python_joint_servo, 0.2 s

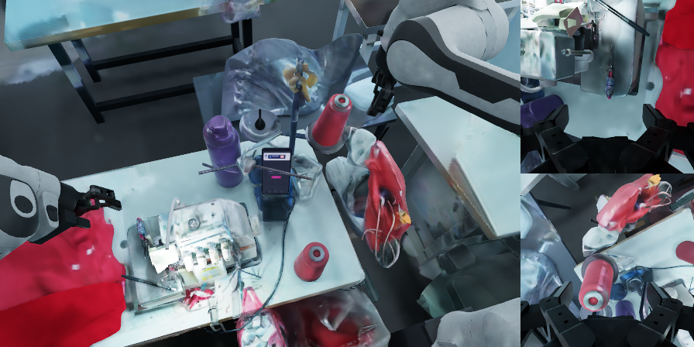R joints -1 -9 14 -114 4 109 86, 515 -214 414, 8 5 -100, -87 49 -5, 85. L joints -63 -26 79 -132 4 123 142, 473 438 252, 3 -39 -92, -8 92 -39, 85. Camera 53 176 1048, 47 -13 -87, -27 -96 0
right.servo_j([-0.012, -0.165, 0.239, -1.983, 0.070, 1.909, 1.505])
right.gripper.move(0.085)
left.servo_j([-1.105, -0.459, 1.384, -2.311, 0.064, 2.149, 2.474])
left.gripper.move(0.085)

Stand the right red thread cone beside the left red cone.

right.servo_j([-0.011, -0.075, 0.264, -1.898, 0.057, 1.915, 1.624])
